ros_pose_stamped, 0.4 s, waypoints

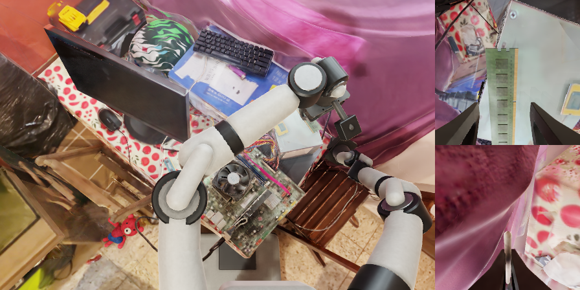R 516 -335 98, 74 -5 -68, -57 50 -65, 4. L 442 -123 515, 0 0 -100, -51 86 1, 41. Camera 138 97 1198, 30 1 -95, 1 -100 -1
right_pose: {position: {x: 0.5158, y: -0.3351, z: 0.0975}, orientation: {x: -0.449, y: 0.798, z: -0.219, w: 0.338}}
right_gripper: {position: 0.0041}
left_pose: {position: {x: 0.4422, y: -0.1228, z: 0.5152}, orientation: {x: 0.263, y: -0.965, z: -0.002, w: 0.001}}
left_gripper: {position: 0.0411}

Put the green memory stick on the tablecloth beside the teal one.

right_pose: {position: {x: 0.5159, y: -0.3350, z: 0.0976}, orientation: {x: -0.449, y: 0.798, z: -0.219, w: 0.338}}
right_gripper: {position: 0.0000}
left_pose: {position: {x: 0.4456, y: -0.1226, z: 0.4893}, orientation: {x: 0.261, y: -0.965, z: -0.003, w: 0.003}}
left_gripper: {position: 0.0421}
